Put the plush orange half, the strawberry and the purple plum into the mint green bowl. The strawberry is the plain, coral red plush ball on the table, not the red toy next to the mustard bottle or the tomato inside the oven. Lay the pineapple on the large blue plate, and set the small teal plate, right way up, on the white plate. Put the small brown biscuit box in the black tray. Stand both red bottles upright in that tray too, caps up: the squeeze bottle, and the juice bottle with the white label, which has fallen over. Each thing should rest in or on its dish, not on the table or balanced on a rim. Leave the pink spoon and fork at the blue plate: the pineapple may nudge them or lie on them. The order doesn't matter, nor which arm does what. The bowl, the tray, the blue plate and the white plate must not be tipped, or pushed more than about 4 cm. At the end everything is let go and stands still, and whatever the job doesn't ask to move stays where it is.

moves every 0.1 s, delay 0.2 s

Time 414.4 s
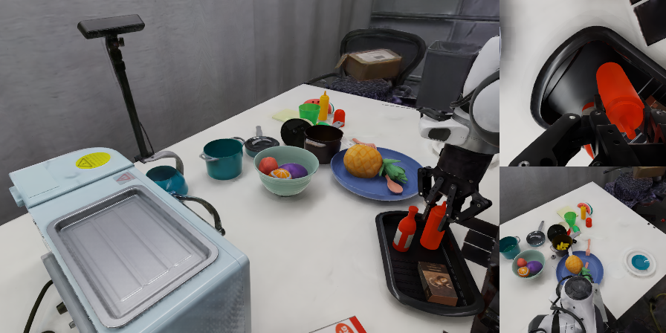C533 R590613369492600496539499408033e640463308

R494501502
R496501501
R498501500
hold
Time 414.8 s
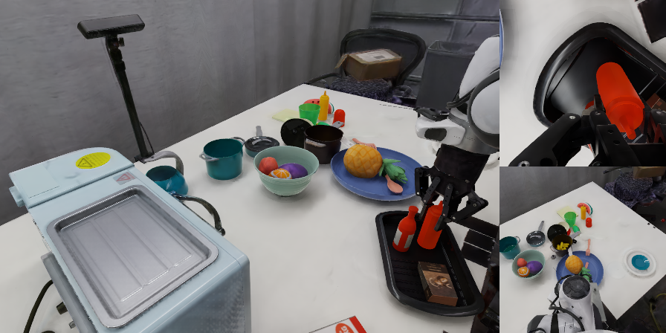C533 R589613370492600496538500408033e640463310

hold
hold
hold
hold
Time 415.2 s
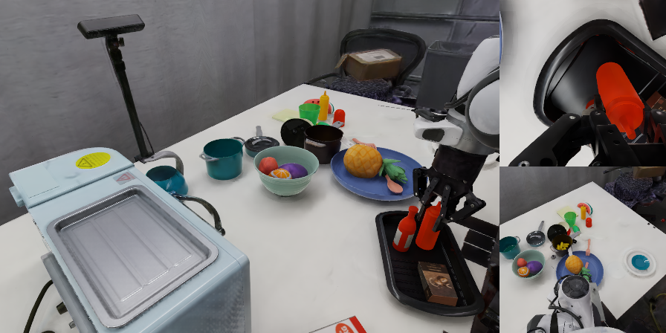C533 R588613370491600496538499408033e639463311

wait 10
R501499500501500500522
R501499500501500500522
R501499500501500500522
R501500500500500500514
R501500499500500500505
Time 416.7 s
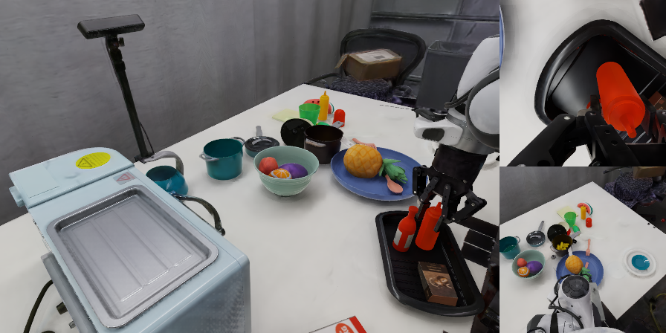C533 R588613370491600496538499408040e639463311

hold
hold
hold
hold
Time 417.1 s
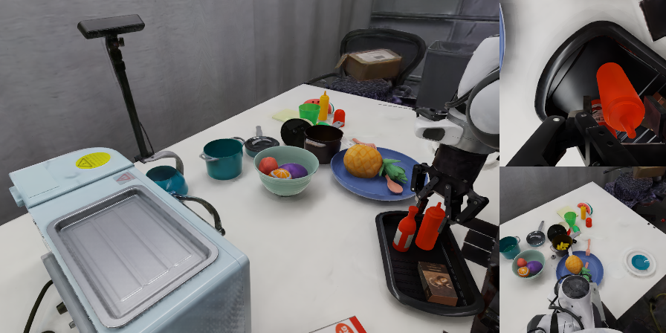C533 R589613370492600496538500408055e640463310

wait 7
R501489494498500500500
R502477489495499500500
R505469490496498499500
R507464495498496499500
R514463504501496499500
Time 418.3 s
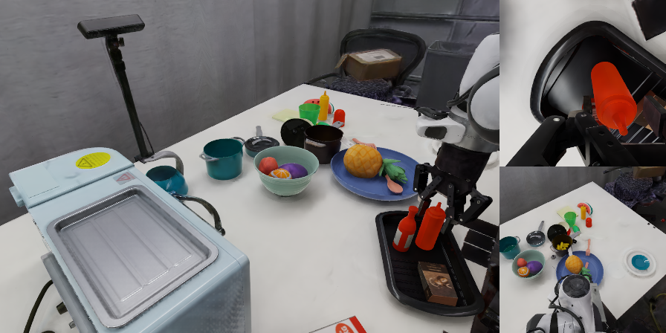C533 R590611368492599494538497407055e640463306

R521465511503496499500
R523476520505497501500
R524487527506498501500
R530505525504499501535
